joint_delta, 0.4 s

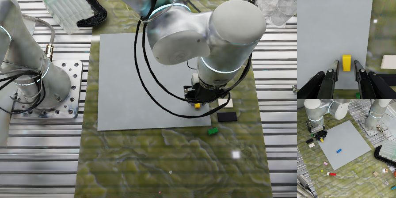R joints -8 -29 12 124 -13 63 -78, 519 -61 22, 0 0 -100, 100 4 0, 27. Camera 356 -357 827, 0 36 -93, 100 0 -1

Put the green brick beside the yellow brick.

R496517507495509475495511
